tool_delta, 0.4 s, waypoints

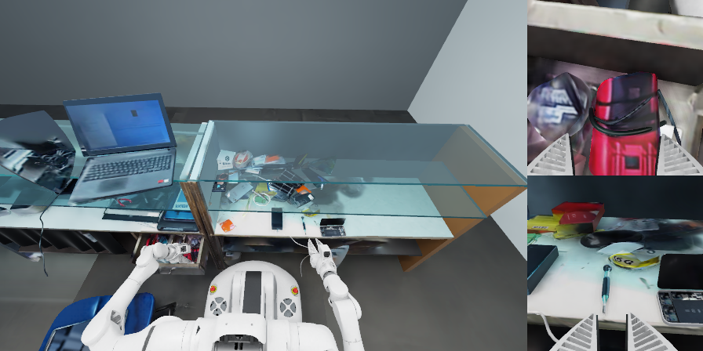R 268 1093 523, -7 48 88, 100 -1 9, 26. L -453 1307 547, 18 92 35, 20 32 -93, 84. Camera 1569, 0 74 68, 100 0 0

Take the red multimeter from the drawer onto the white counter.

R500500500500500500502 L492503522500498499504
